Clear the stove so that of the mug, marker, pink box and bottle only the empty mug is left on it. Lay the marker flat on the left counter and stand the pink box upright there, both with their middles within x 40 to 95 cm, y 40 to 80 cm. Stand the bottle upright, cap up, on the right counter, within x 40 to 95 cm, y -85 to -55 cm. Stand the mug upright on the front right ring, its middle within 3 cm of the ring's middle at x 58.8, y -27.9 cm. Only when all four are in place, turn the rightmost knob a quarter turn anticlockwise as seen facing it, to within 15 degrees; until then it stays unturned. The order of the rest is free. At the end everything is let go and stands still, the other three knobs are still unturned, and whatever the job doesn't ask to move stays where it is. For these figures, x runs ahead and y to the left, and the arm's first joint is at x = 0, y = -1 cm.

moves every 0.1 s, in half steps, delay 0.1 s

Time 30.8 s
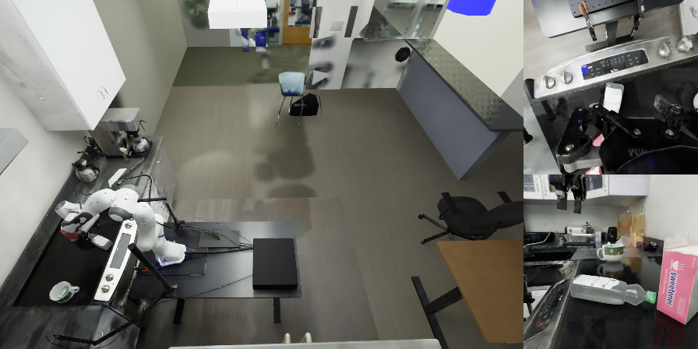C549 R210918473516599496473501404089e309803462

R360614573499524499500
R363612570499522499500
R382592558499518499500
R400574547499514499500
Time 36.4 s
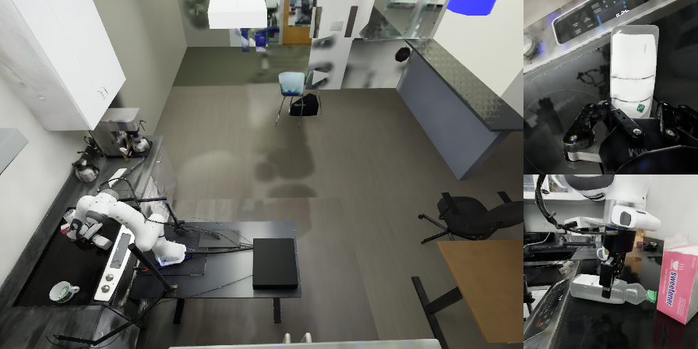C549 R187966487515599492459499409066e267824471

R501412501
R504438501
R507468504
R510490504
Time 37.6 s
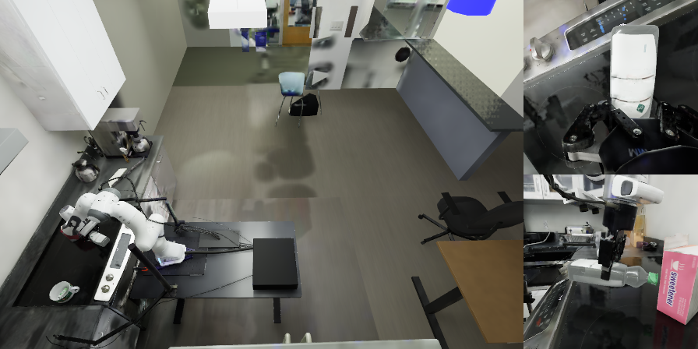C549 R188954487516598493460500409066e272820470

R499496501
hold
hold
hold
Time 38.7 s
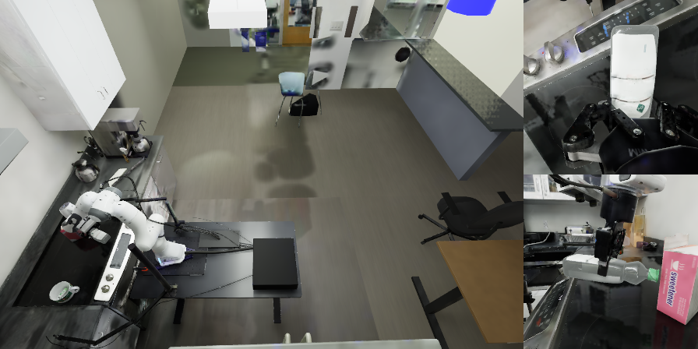C549 R190948493518598494460502409066e276817471

R588368620492476503490
R581370622490472508490
R572376623491470510490
R557386628488468516490
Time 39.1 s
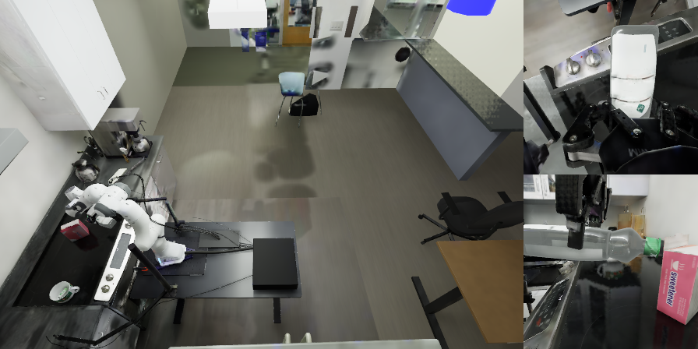C549 R202928513518598493468499405066e288810473

R543390634487466520490
R521396643487466529490
R503400649483466536490
R480412655482468546490
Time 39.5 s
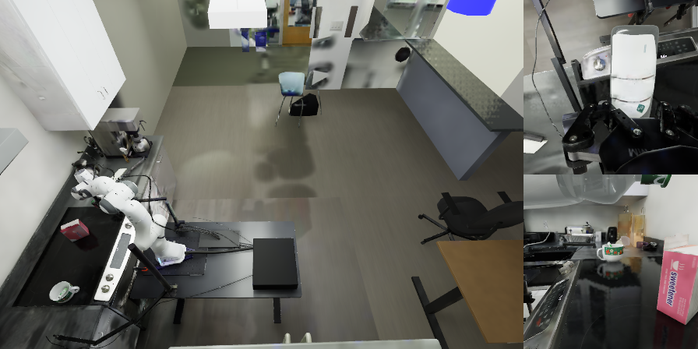C549 R210911534510599491482493402066e298807475

R464422662481468553490
R444442671483468563490
R428460680486470569490
R411490690489472577490
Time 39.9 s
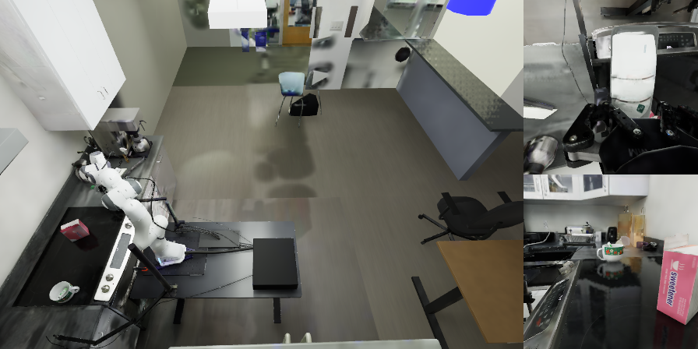C549 R210896557485597482498482402066e299808482

R402512694493474582490
R394546693496478588490
R390570689497480592490
R392604675499484594490
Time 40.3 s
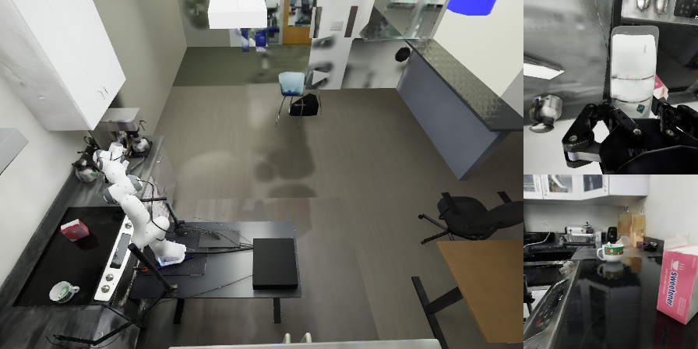C549 R200895582449582474515479403066e293817497

R397628663500488595490
R409652642503494592490
R421666625504500590490
R440666599504502582490
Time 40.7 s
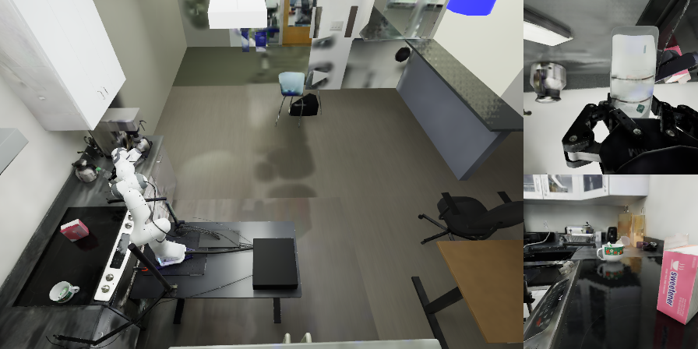C549 R188913601421553469528486405066e288837518

R456660581505506572490
R470632565505506556490
R481604553508508542490
R487570545507508528490
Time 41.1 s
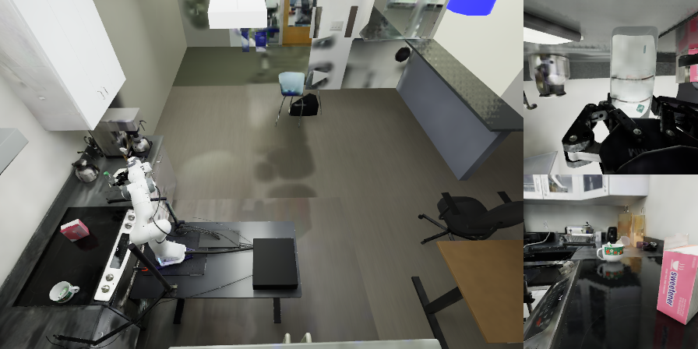C549 R182937607409526469531494405066e289863532

R489546539507508520490
R493530534506506514490
R497524530506506511490
R501520528505506510490
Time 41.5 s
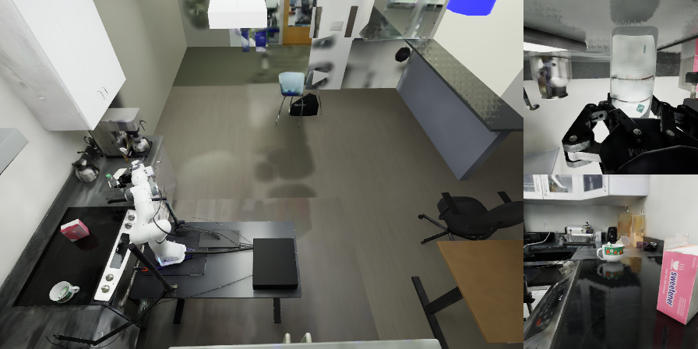C549 R181944609407521469531497405066e289874534

R503518524503506508490
R504516522503506508490
R504516522503506508490
R505516521503506508490
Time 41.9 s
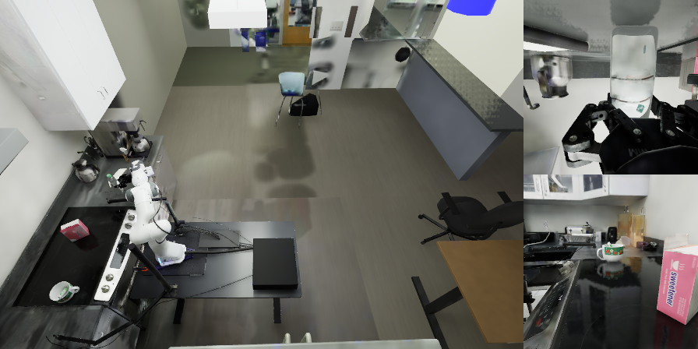C549 R180944610407520469531498405066e289876535

R504516520502508507490
R505514518502506507490
R503510514502506507490
R501504511
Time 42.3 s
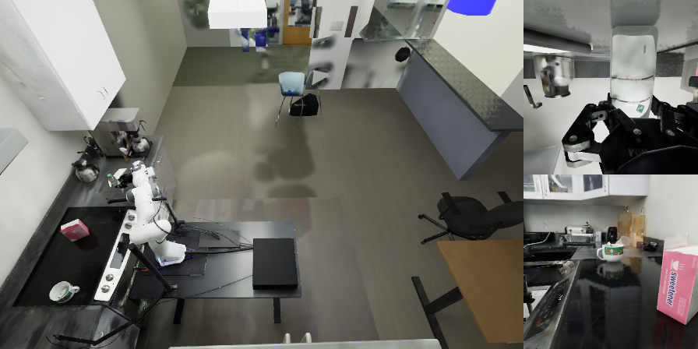C549 R181946611406518471530499405066e289878535

R499500507
R497498503
hold
hold
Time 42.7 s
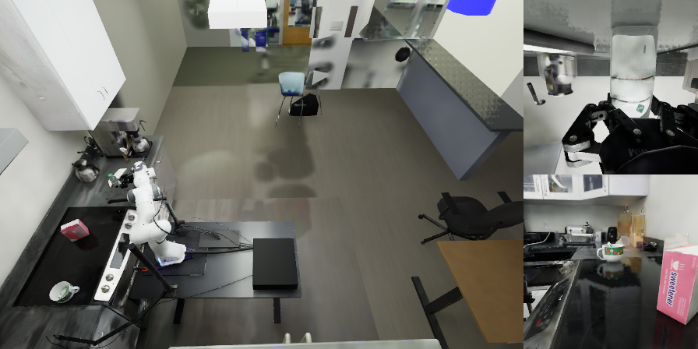C549 R181946613405516472528500404066e290880535

hold
hold
hold
hold
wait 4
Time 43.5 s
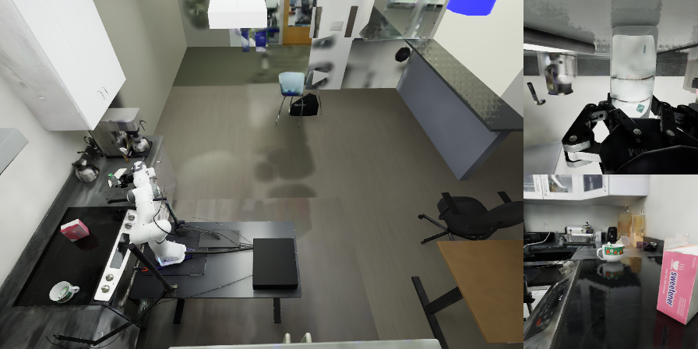C549 R181946613405516472528500404066e290880535

hold
hold
hold
R503500497500500497523
R503498497500500497523
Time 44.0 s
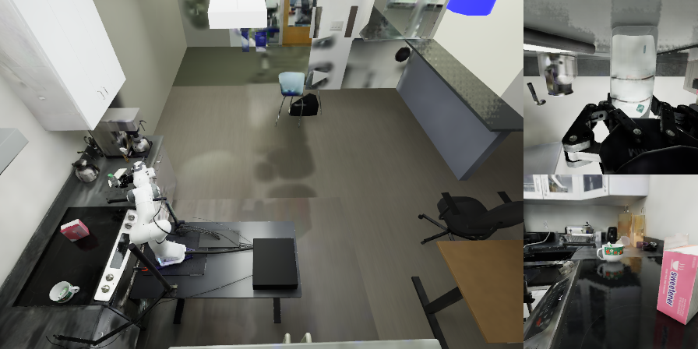C549 R181947613405517472528500404066e289880535

R503498497500500497523
R501496499500500497516
R517496502500500497507
R531494507
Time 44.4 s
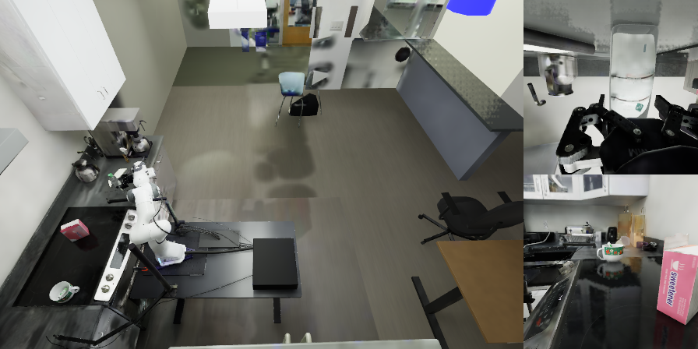C549 R181946613405517473528500404089e290879535

R562490516
R587484523
R594480521
R591478513499494504500
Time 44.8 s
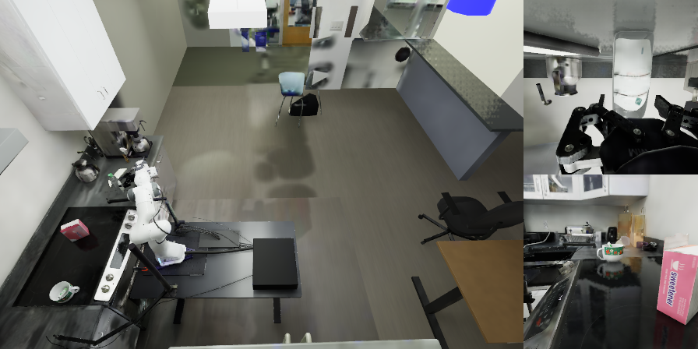C549 R188946617405519475526499403089e292876536

R561484499499492504500
R532490489499492504500
R509496481500492503500
R500498479500492503500
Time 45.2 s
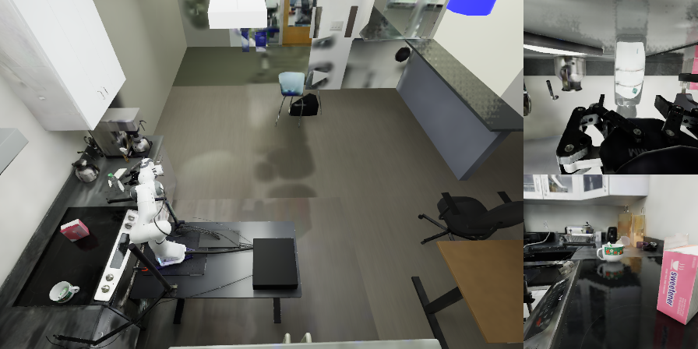C549 R197944620405519475525499403089e297874538

R499496480500492503500
R501496482502492504500
R504496487500494503500
R504496493
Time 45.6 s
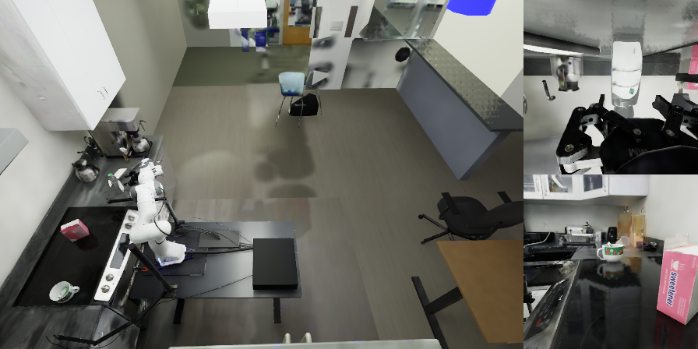C549 R197944618405518473527499404089e296873537

R503498497
R503498500
R503498503
hold
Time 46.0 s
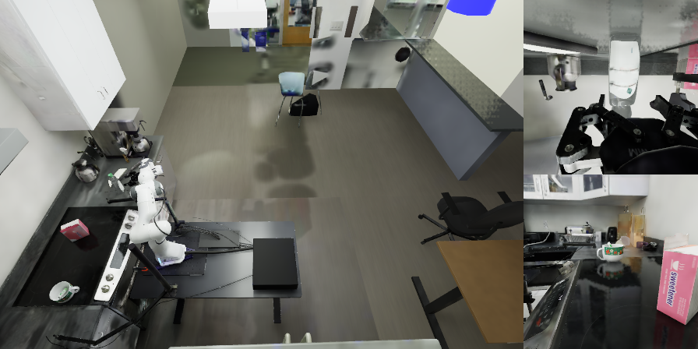C549 R197944617406518472528499404089e297873537

hold
hold
hold
hold
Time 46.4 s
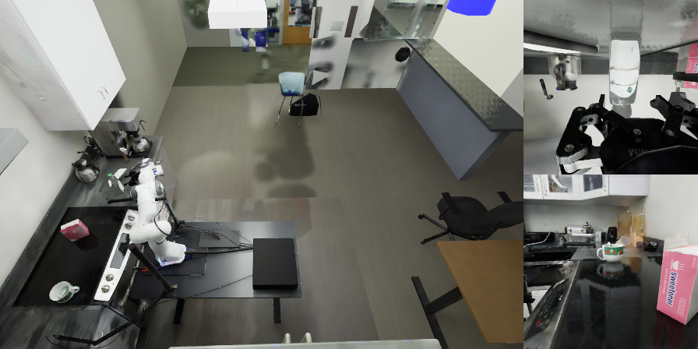C549 R198943617406517472528499404089e297872537

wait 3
R505476491501500499500
R511448483501500496500
R518402460503496481500
R524362441504492466500
R520342413506490449500
R511336393507490436500
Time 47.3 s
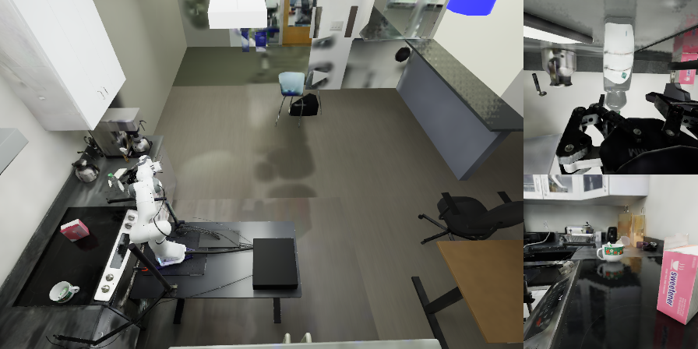C549 R199932613408523468533500406089e297860534

R488360367511490426500
R469386353513490423500
R449424342518490424500
R436452342521490427500
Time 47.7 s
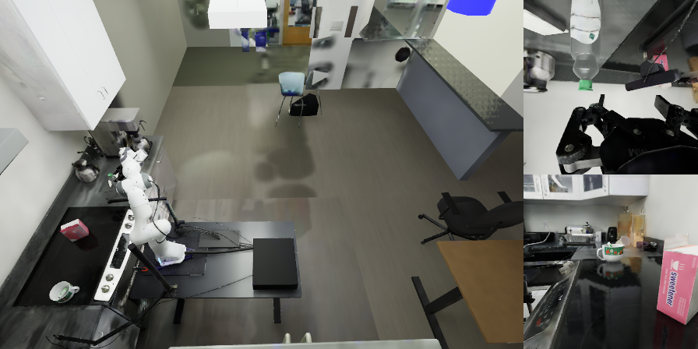C549 R196910594426554460543493410089e293834519

R425478348527492432500
R421492355530492438500
R416502361533492446500
R413506367533494452500
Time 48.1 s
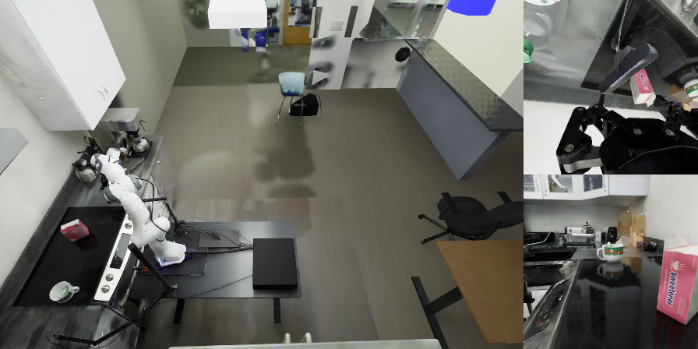C549 R184906568455581462550488414089e286823502

R409512371534496460500
R406514374534498469500
R405518373533502476500
R403520371533504481500
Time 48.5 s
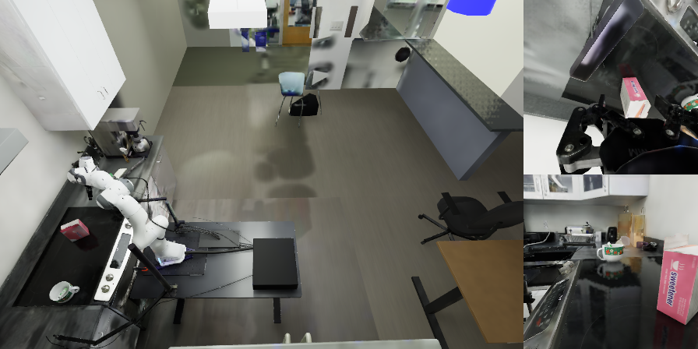C549 R171909545477594473555489417089e279821491

R403522369531508487500
R402526367527510492500
R403528369520510496500
R402532373513510501500
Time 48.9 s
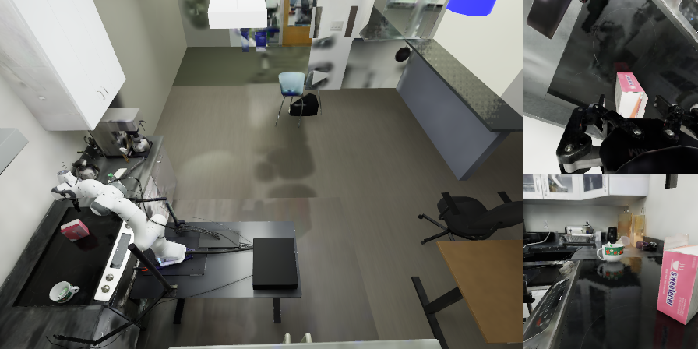C549 R158913522487598485556495418089e273821481

R413528399509510505500
R424524426506512505500
R443512464505512507500
R454500491503512506500
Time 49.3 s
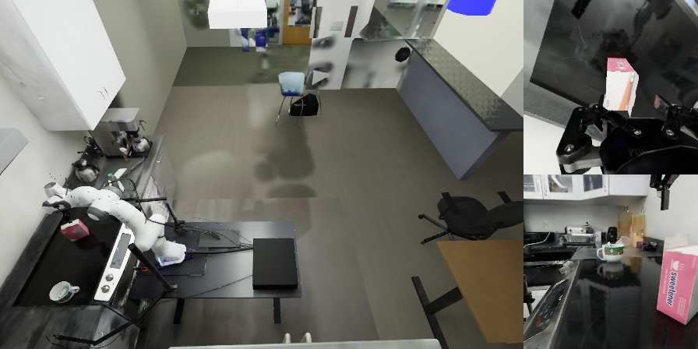C549 R150918504489599489557497418089e269823475

R461494508502510507500
R464490510502510507500
R464492510502510507500
R465494509502510507500
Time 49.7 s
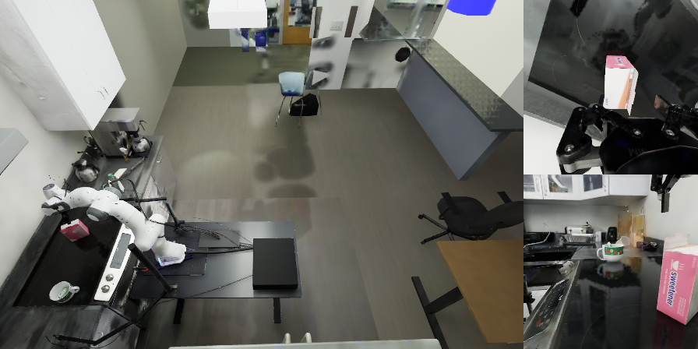C549 R149918503489599489556498417089e268824475

R469496507503508506500
R478500504502504504500
R487502502
R496502499
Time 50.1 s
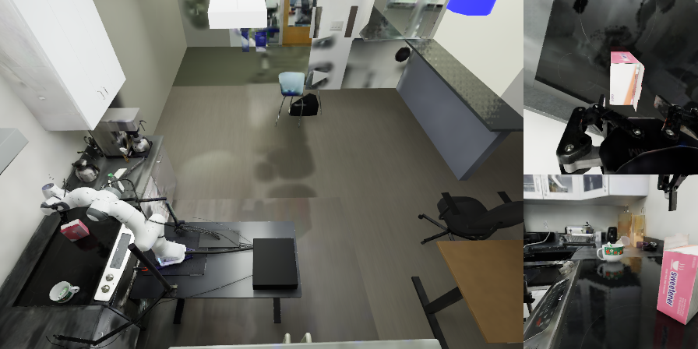C549 R145917504486599491553500415089e267825475

R500500497
R501498496
R503496497
R504498498
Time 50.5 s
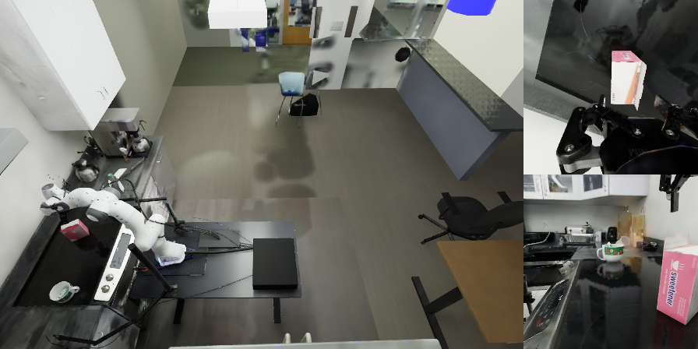C549 R145918504485598491553500415089e266825475

R506498500
R504498501
R506498500
R506498500
R506498500
R506498500
R506498500
R506498500
R506498500
R504498498
R504498498
R504500498
R504500498
R504502498
hold
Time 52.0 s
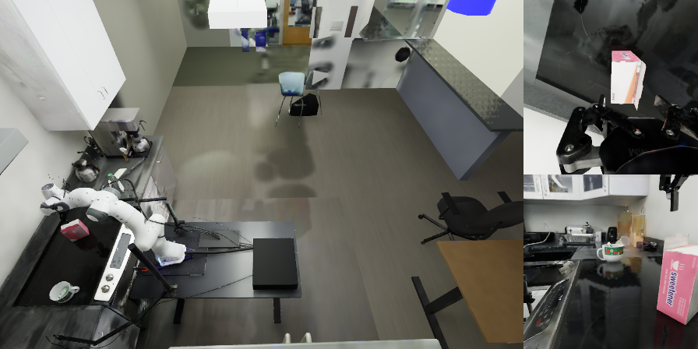C549 R145917504485598491553500415089e267825475

hold
hold
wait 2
R497526500
R494552497
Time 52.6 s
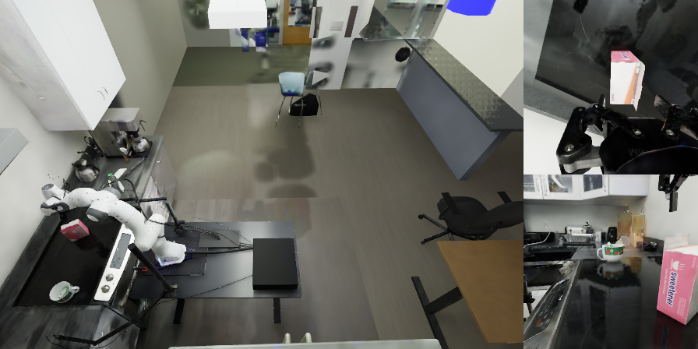C549 R145918503486599491553500415089e267825475

R488584495
R478608494
R474608493
R470598494
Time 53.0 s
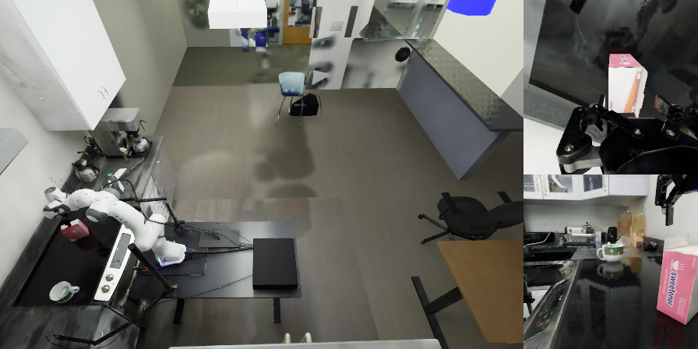C549 R146927503486599491553500415089e265827475

R471574496
R471554496
R474536496
R474526496
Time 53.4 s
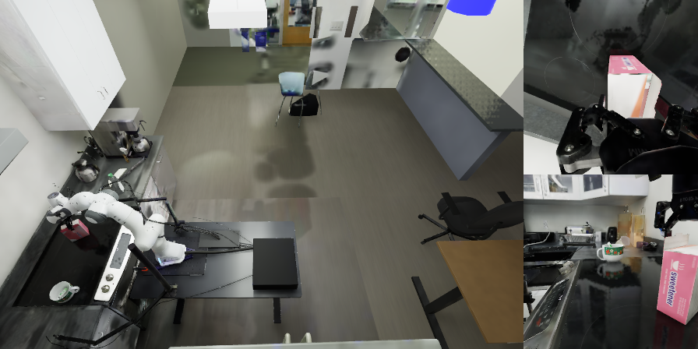C549 R145938502487599492553500415089e261831475

R476518497
R477514498
R477512498
R477512498
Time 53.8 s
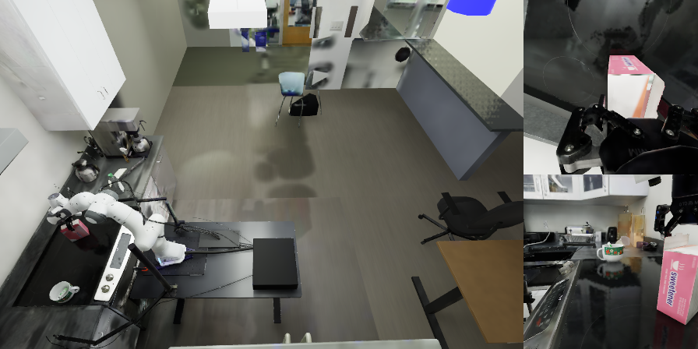C549 R145939502487599492553500415089e261832475

R477512498
R477512498
R479512500
R483508501
R487504502
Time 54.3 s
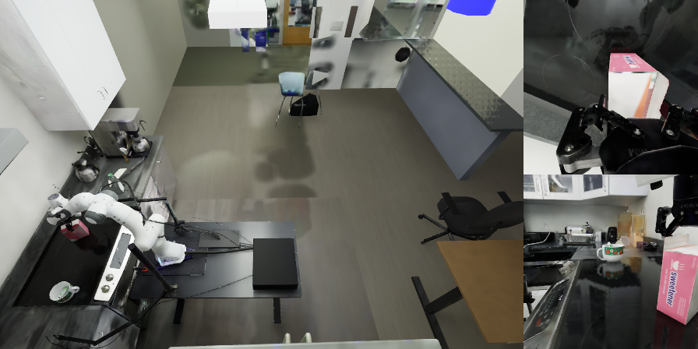C549 R143941501486599492553501415089e260833475

R493500502
R497498500
R501496499
R503496497
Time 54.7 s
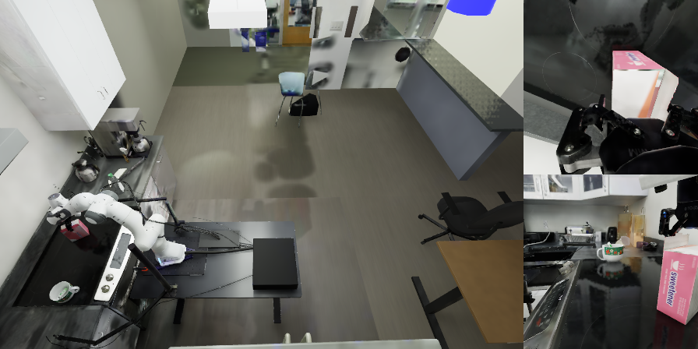C549 R141941502485598491553500415089e259834476

R506498497
R506498497
R507498498
R506500500
R506500500
R506498500
R507498498
R506500500
R507500498
R506500500
R506500500
R506498500
R506498500500500497460
R504498498499500499460
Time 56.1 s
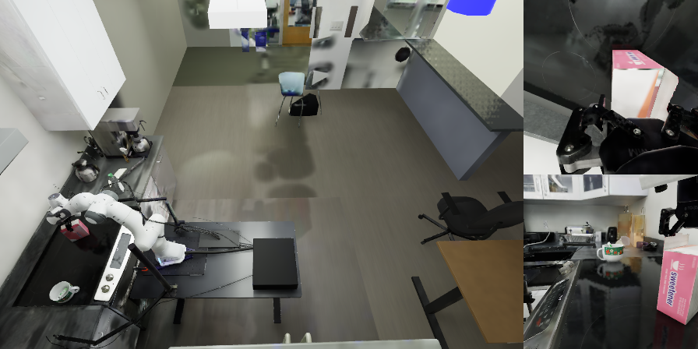C549 R141941502485598491553500415088e259834476

R503498500500500500460
R501498501500500500460
R501498501500500500460
R501498501500500500460
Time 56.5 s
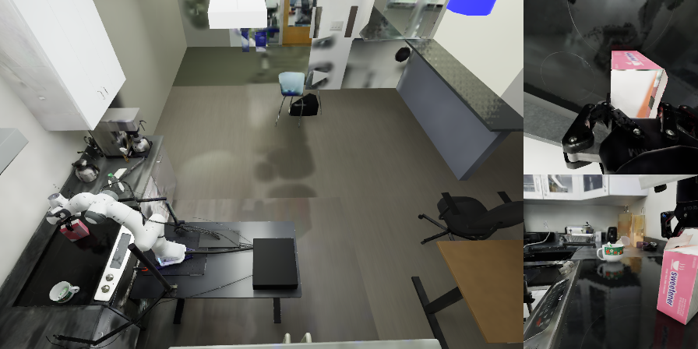C549 R142941502486599490553499415069e259834476

R501476501500500500460
R501456501
R500434500
R500418500
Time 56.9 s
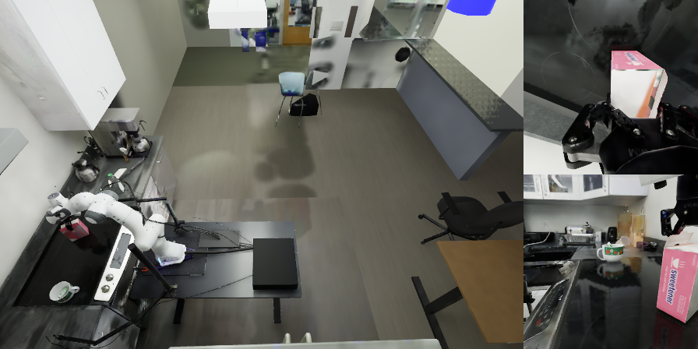C549 R142939502486599490553499415069e260833476

R497434500
R496458502
R494484503
R493500505
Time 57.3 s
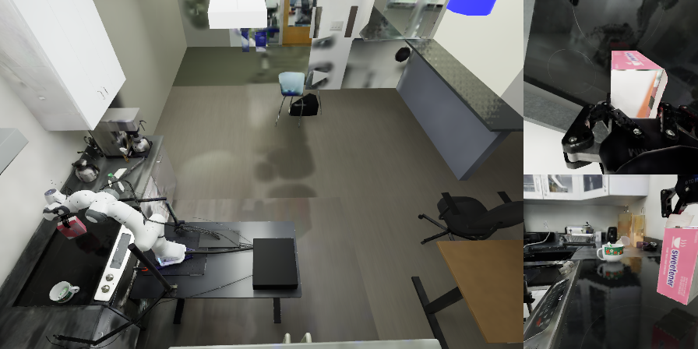C549 R143929501485598489554499416069e263829476

R492504506
R492504506
R492504506
R492504506
R492502503
R492502503
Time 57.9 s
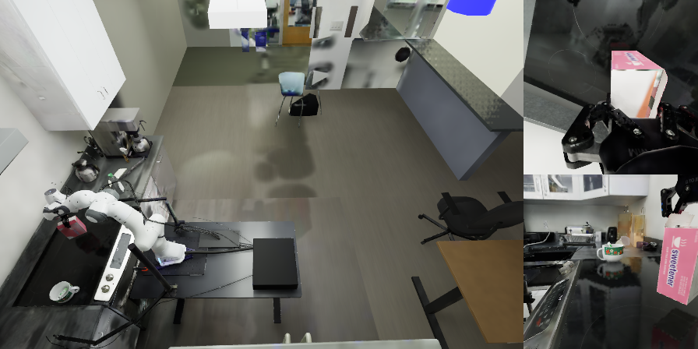C549 R143929501486598490554499416069e263830476

R494500503
hold
hold
hold
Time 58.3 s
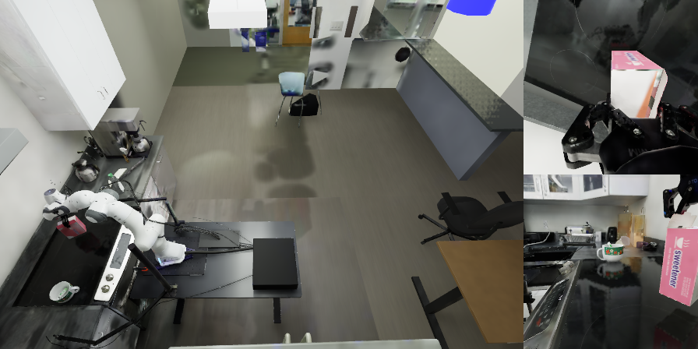C549 R142930502486598490553500415069e262830476

hold
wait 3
R497496468500496500490
R491494438499494501490
R482486386497486503490
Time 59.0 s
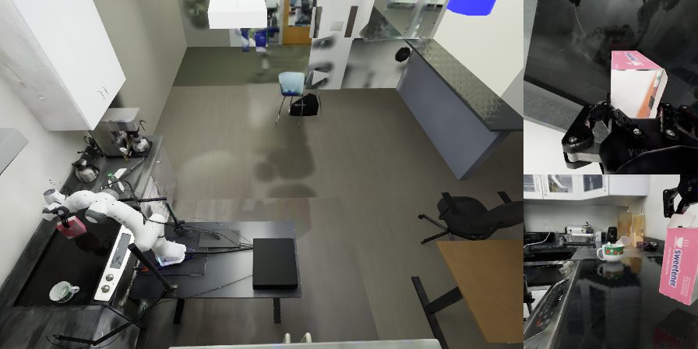C549 R141930500486599490554499416069e262830475

R475480350496478504490
R466476326495472509490
R460472321495468509490
R458472324495464512490
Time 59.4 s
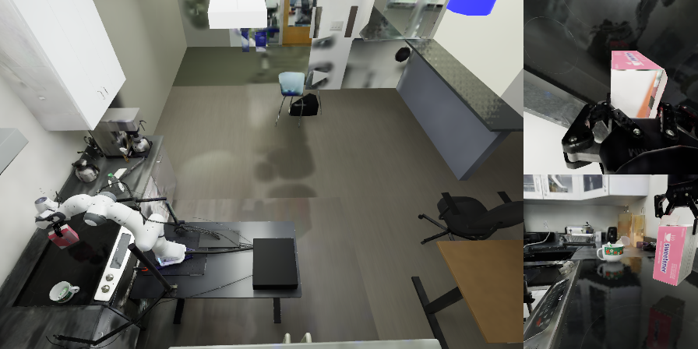C549 R137928478486598486563498422069e261831470

R455474329495460512490
R457482331495454512490
R455492329498450511490
R462500328499450510490
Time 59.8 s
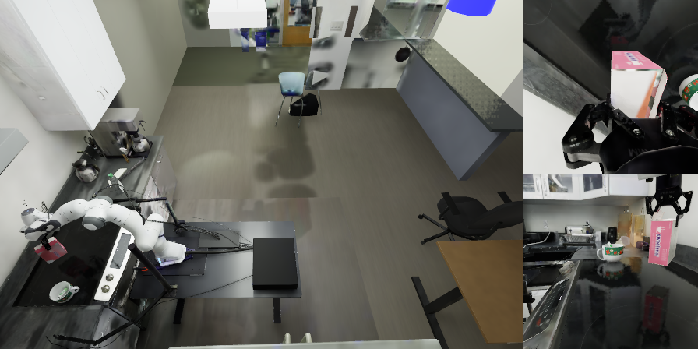C549 R132924450484597481576500435069e259832463

R468504325499448510490
R478506323499448507490
R486508322500450506490
R499510323503452506490
